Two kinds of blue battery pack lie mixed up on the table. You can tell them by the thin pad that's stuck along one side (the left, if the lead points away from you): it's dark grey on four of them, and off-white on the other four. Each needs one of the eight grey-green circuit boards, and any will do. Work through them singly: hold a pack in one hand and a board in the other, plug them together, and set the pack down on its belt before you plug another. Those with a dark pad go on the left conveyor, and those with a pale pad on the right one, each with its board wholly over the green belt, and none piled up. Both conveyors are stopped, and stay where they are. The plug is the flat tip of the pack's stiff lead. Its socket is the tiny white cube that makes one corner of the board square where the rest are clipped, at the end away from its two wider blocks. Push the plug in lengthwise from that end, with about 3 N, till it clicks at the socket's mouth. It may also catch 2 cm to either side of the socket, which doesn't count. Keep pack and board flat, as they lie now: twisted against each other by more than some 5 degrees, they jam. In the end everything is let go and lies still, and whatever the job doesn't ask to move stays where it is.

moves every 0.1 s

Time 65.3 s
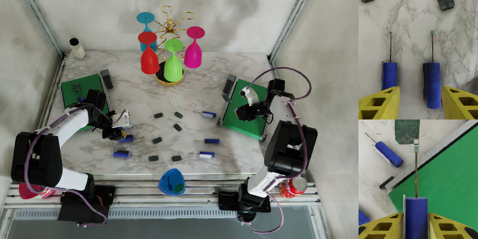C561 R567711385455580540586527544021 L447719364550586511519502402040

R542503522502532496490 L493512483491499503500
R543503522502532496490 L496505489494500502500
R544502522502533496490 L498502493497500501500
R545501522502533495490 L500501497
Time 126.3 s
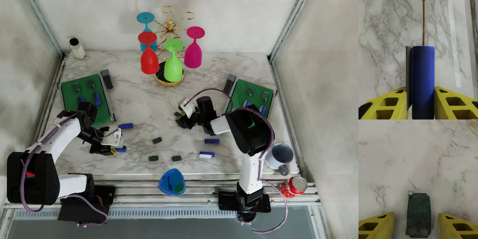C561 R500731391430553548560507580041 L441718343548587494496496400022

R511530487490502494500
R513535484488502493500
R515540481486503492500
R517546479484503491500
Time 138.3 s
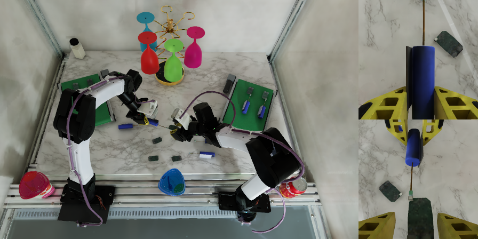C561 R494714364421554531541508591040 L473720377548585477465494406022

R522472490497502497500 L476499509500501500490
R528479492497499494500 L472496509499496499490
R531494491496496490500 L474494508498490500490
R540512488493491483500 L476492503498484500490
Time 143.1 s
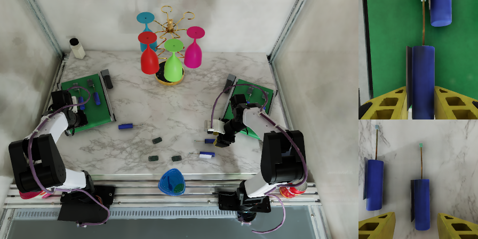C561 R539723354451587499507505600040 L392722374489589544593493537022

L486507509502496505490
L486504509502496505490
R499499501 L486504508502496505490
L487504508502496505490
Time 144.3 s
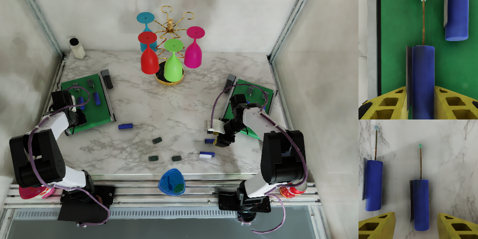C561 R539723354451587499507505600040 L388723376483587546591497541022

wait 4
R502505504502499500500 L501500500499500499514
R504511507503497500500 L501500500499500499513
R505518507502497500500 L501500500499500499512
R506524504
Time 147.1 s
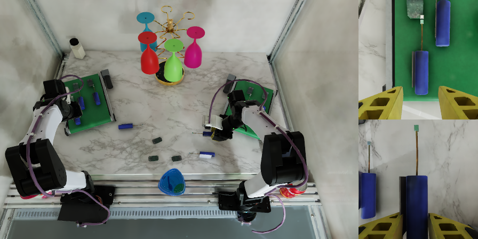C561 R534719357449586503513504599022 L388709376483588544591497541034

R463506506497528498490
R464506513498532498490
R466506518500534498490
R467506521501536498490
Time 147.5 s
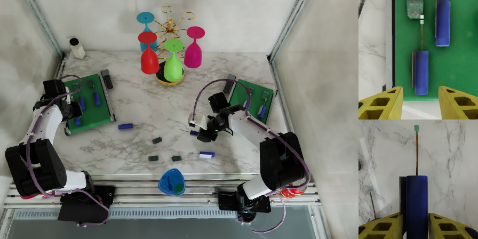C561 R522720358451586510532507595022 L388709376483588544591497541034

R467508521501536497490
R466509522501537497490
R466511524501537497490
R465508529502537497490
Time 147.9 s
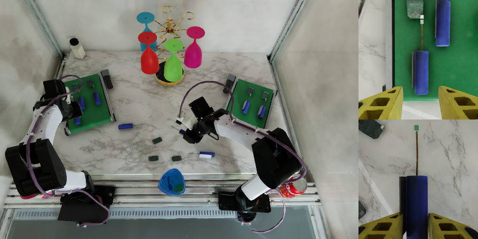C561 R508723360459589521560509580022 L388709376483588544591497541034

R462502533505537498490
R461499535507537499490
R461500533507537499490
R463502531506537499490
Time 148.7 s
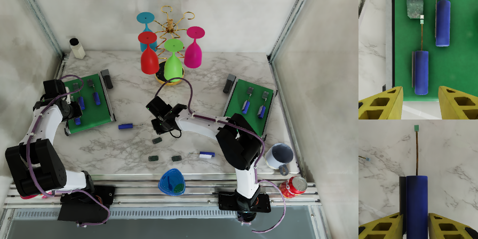C561 R480723372476588541594510534022 L388709376483588544591497541034

R488514515504528494490
R498518512504523493490
R504520511504518493490
R507520510504514493490
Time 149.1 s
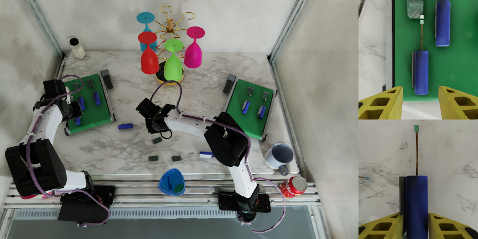C561 R477726374484589543598510516022 L388709376483588544591497541034

R506518510505511493490
R503516510505508494490
R502514509506507494490
R502514509506506495490
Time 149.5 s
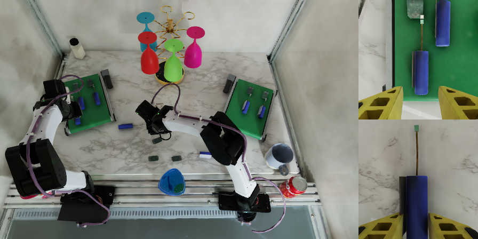C561 R478730374488590543599508510022 L388709376483588544591497541034

R502515509506506495490
R502513510506505495490
R502512510506504495490
R501510510507503495490
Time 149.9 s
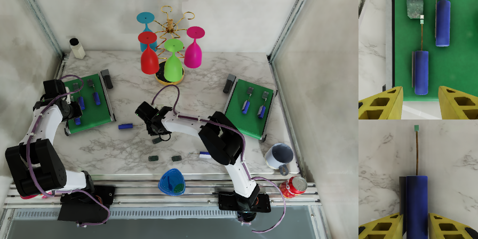C561 R479732374490590542599508508022 L388709376483588544591497541034

R501508511507503495490
R501508511507503496490
R501508511507503496490
R501506510506503496490
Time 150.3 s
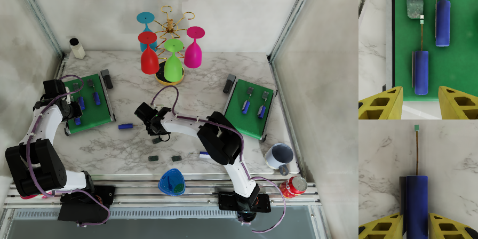C561 R478732375491589545600506507022 L388709376483588544591497541034

R502504507504502497490
R503504504502502497490
R504503501
R504503500
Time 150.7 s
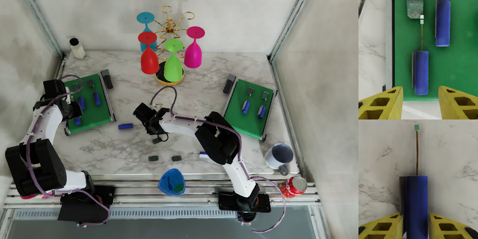C561 R478733377493587549600505505022 L388709376483588544591497541034

R503503499
R503503498
R503503498
R503503498
R503503498
R503502498499499499514
R503502498499499499513
R502502498499499499512
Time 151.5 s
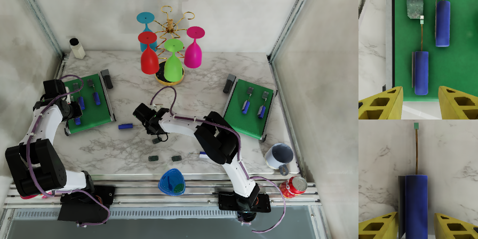C561 R478734377494587548600504505033 L388709376483588545591497541034

R502500499
R501485499
R500472500
R500458499
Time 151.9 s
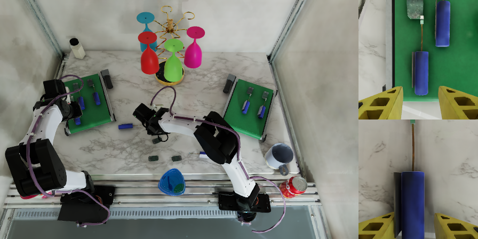C561 R479733377496588547600501505034 L388709376483588545591497541034

R498444501
R497434502502500504500
R498442501503500504500
R501454497504496505508
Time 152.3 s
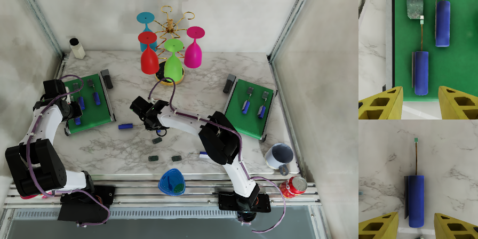C561 R478723377496588547600501505035 L388709376483588545591497541034

R504468494504492506508
R507477489505485507500
R507481486506479509500
R500480487507474513500
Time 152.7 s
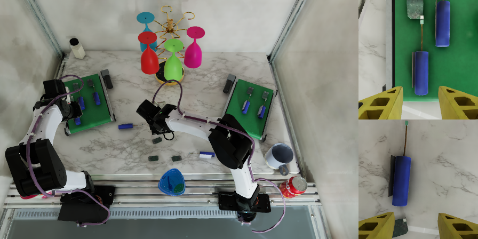C561 R484723371493589546599499517041 L388709376483588545591497541034

R493476489509471517500
R491475492510470519500 L511500499500501500506
R491475493510470519500 L522500498500502500506
R489475494510471519500 L535500497500503500500
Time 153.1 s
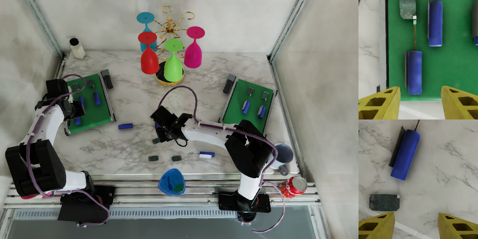C561 R488723365477587544592505538041 L390709377484588545591496540039

R487474494510472518500 L542501494500503501500
R486474495509475517500 L537504491498501501500
R487474495509477517500 L535506488497500501500
R488475494509477517500 L534507487496499502500
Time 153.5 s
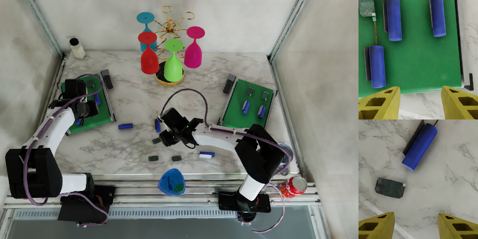C561 R489722360460583539580510559041 L407707379488586550594494533039

R490476493509477516500 L536508485496499502500
R490475492509477516500 L537508484496499502500
R490474492509476517500 L535508484496499502500
R491474491509476517500 L533508485495498503500
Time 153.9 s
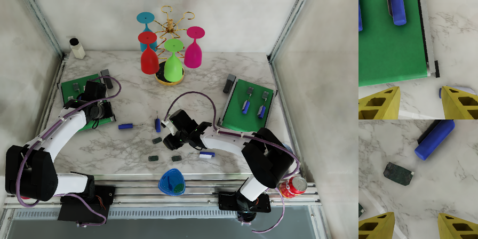C561 R491723356449580532568514572041 L422707378492586551596493527039

R491474491509476517500 L533509486495498504500
R491474490509476517500 L533510488495498504500
R491474489510476517500 L533508492496499504500
R492475488510475517500 L533505495498499504500
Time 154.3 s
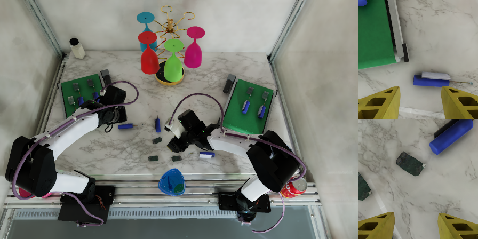C561 R493723353441576525555516582041 L435710375494587549597493524039

R492475487510475517500 L534504496499499504500
R492475487510475517500 L534505496498499504500
R493475487510475517500 L534506497498499504500
R494475486510475517500 L534506497499499505500
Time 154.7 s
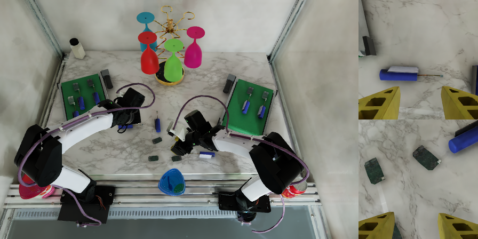C561 R495722348432572515538517591041 L449711375497587549598492520039

R495475486510475517500 L533507496499500505500
R496476484510475517500 L533508496499500506500
R497478482509475516500 L532509496499500506500
R498480481508476516500 L530509497499500506500
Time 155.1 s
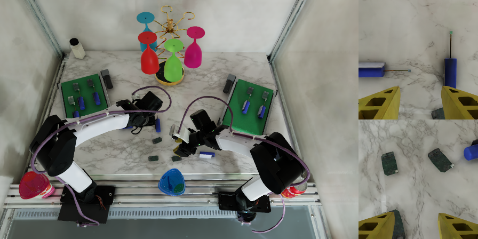C561 R496721345425566504517514597041 L465713374499587549598492516039

R497480483507480514500 L518508497499499506500
R500488481505482512500 L511511497499498506500
R502494479504484511500 L506514498499498506500
R503497479503486511500 L506516498499499507500
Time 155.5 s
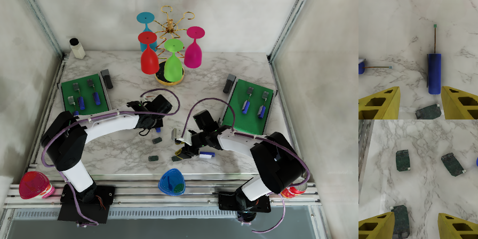C561 R498722341422562496504511599041 L471716373499588548598493516039

R502498481502487510500 L507514499500499506500
R500495485503489510500 L507510501501499505500
R498493488503490510500 L507508502502499504500
R499495488502491510500 L506507503502500504500
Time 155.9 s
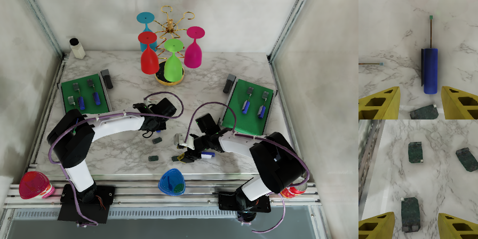C561 R500724337422561491497510599041 L474719373498588547599494516039

R498495490502491510500 L505507503502500504500
R498495490502492510500 L506507503502500504500
R497494491502492510500 L505507503502499504500
R496491493502494510500 L503505502502499504500
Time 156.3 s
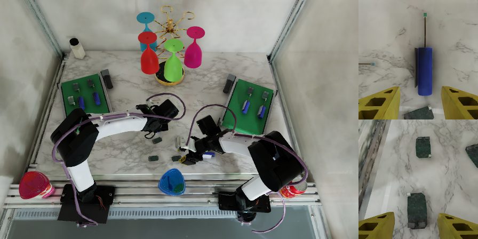C561 R501726335422561488493510599041 L476721373498588547599494515039

R495489495502495510500 L500504502501499504500
R495489496502495510500 L499502502501499504500
R495488496502496509500 L498503503501500505500
R495488497501496509500 L498503502501500505500
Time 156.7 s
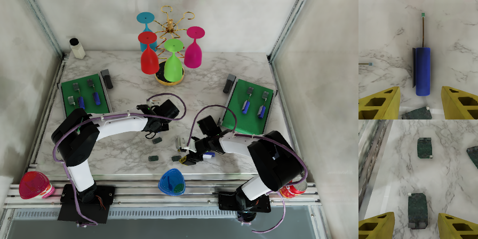C561 R501726335420559487491509599041 L477721373498588548599494516039

R495489496501496508500 L498503502501500505500
R495490497501497507500 L498503501501500505500
R497493498501498505500 L497502500500500504500
R498494499 L497501499
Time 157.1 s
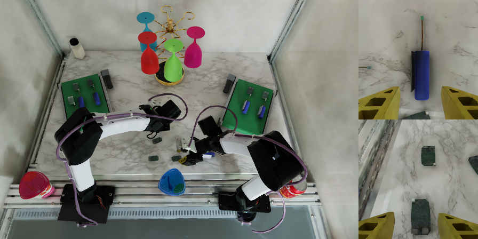C561 R501724334418555485488509599041 L477721374496587549599496516039

R499495500 L496501498
R499497501 L497501498
R500498501 L497501498
L498501498
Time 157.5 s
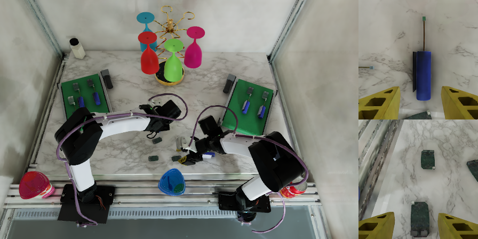C561 R500723334417554485487507599041 L477721374495587549599497516039

hold
hold
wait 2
R502508502501499497500 L504506501501501498500
R503515503502497495500 L508512503502502497500
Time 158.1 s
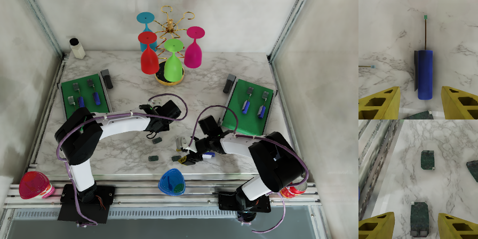C561 R500723334417553485487507599041 L476722373494587548599498516039

R502520505502497494500 L507518501501502498500
R501525506501498494500 L506524500501502498500
R501524507501500495500 L502526498
R500521507501501496500 L500526497
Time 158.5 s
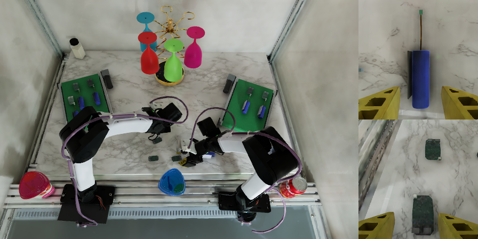C561 R501728333419556483484508598041 L478727374495587549599497515039

R503521504500501495500 L500522497
R507524499498502492500 L500520497500502500500
R510526496496502491500 L497521494498502501500
R512526494495502490500 L493523492497502503500
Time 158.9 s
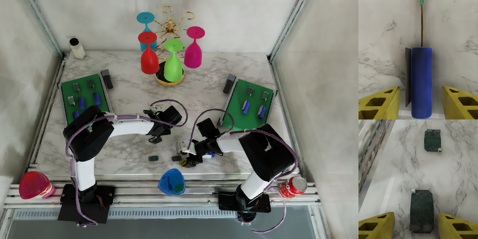C561 R501731333420558483485508599041 L478731374495587549599497515039

R510522495496502491460 L490524490496502504500
R510522495496502491460 L490525489495502505500
R506514497497501494478 L491523489495502504461
R502507500499500497478 L490523489495502504461
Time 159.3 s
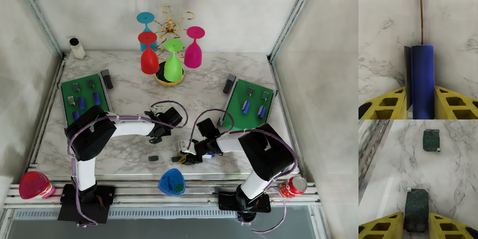C561 R501731334420558484485507599023 L478733374495587549599497515022

R501498501499501498478 L490517491496501503479
R499488502500503499490 L492511492497501502479
R499475502500508499490 L494494494498501501479
R500465503500513499490 L496478496499501500490
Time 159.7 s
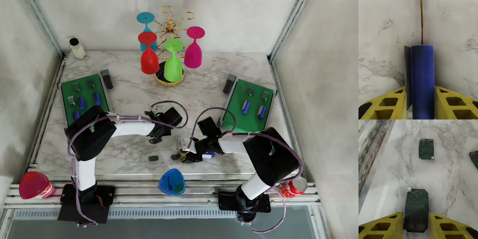C561 R501725335418556488488503599023 L478733374494587549599498515022

R501475502497513497490 L497463497499503499490
R502491500494510495490 L499449498500504498490
R503505499492507493490 L502442500501505496490
R502504502493507493490 L500455501501509496490
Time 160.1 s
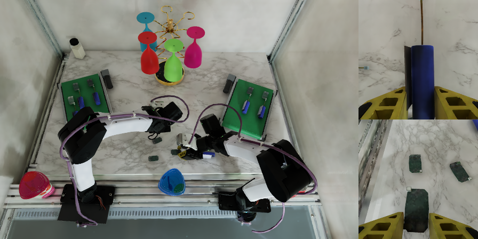C561 R501719337417555495497504600023 L478722374495587549599498513022

R500498506495507495490 L496474500500512498490
R497493510497507496490 L492489498499518499490
R496488514499507497490 L489495499499522499490
R494487517500507497490 L488496502499525498490
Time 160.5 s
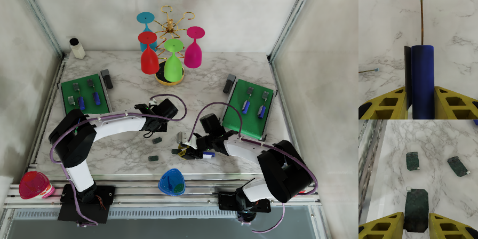C561 R501718338418556497502508600023 L475720373500589546600501497022

R495488517500508498490 L493492506501528495490
R496491517500508498490 L498490508503530493490
R496493517500508498490 L500490506503532493490
R495492520501509498490 L501489506503533492490
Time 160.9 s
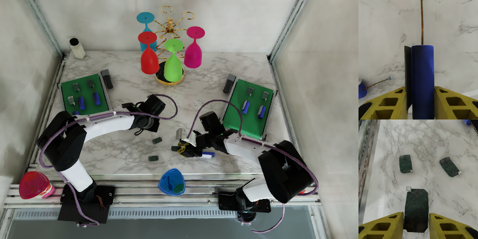C561 R500717341418557501507510599023 L471720375511590542596501473022

R495492522502509498490 L503489506504534492490
R495492523503509499490 L502489506504534492490
R494493524503509499490 L503489505504534492490
R494493525503509500490 L503489504504535491490
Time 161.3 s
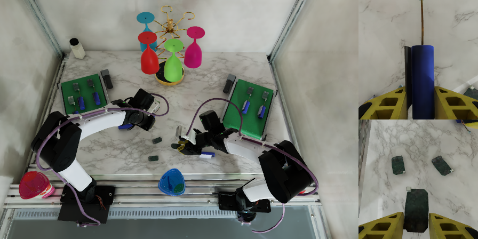C561 R500717343419558505513510599023 L468721377522591535586499449022

R493493526504509500490 L502488503505535491490
R493494526503509500490 L502489502505535491490
R493496527503509499490 L502489501505535491490
R493496527503509499490 L502490500504535491490
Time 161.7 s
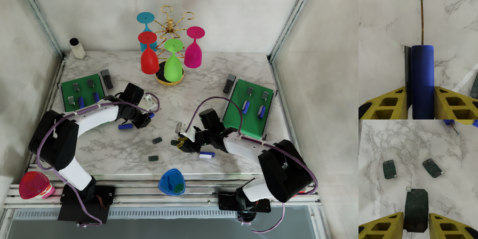C561 R499716346419558509518510598023 L466721380532590528571497429022

R494497527503509499490 L501491499503535492490
R494497527503509499490 L501491500502535493490
R494497527503510499490 L502491500502535492490
R494496528503510500490 L501492499501535492490
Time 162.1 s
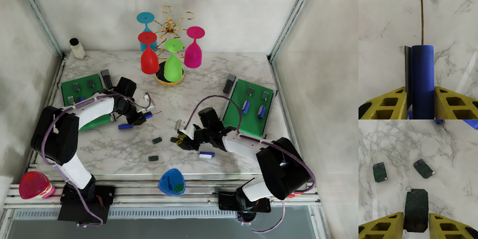C561 R499716350420558514524510596023 L464720382541590516544496410022

R494496528503510500490 L500493497500535492490
R494495529503510500490 L499494496500535492490
R494495529504510500490 L498493494500535492490
R494495529504510500490 L497493493499534492490
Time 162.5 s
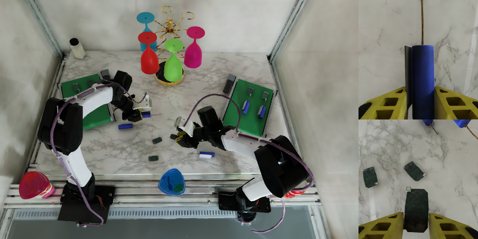C561 R498716354421558519530510595023 L462720384544590503516496401022

R493496530504510499490 L496493492498533492490
R491496530503510499490 L496494491497533492490
R490495530504510500490 L495494489497532492490
R489495526504509500490 L503494485496526491490
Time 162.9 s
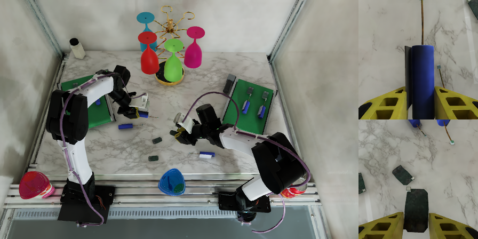C561 R498716359423559524536510593023 L460721386542590490486496401022

R490496523504507500490 L509494481496520491490
R489495520504505500490 L514493480495514492490
R488495517504504500490 L515493483496510492490
R487495516504503500490 L517492486496508492490
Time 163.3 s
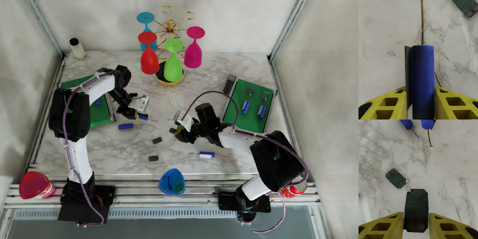C561 R497716361423559526539510591023 L461721384541590485474496404022

R488496515503503500490 L518493485496508492490
R488496516503503500490 L518493486495507492490
R489496515504503500490 L516494487495506493490
R489496514504503500490 L513494488495504493490
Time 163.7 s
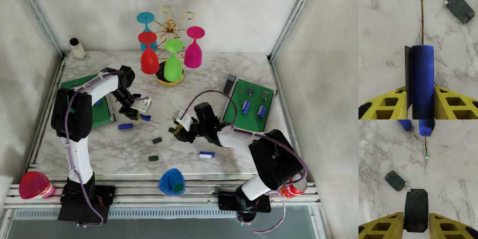C561 R496716361423559526539510591023 L464721383541590483468496405022

R490496513504503500490 L511494489495503493490
R491496513504503500490 L509494489495502493490
R492496513503503499490 L509494489495502493490
R492496513503503499490 L509494489495502493490
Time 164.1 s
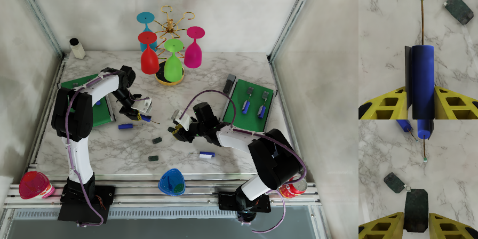C561 R495716362424558528540509591023 L465721382541590482467496406022

R493496511503502500490 L509494489495502493490
R496498507 L508494491495501493490
R499500504 L507495493496501494490
L504497496498500496490
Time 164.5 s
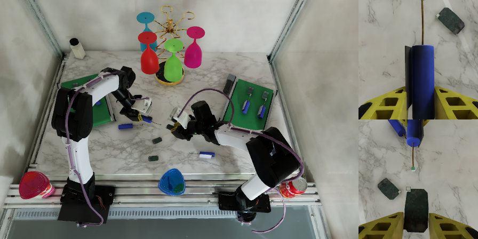C561 R494716365424558530542507591023 L466719380545587478466494406022

L502499498
hold
hold
hold
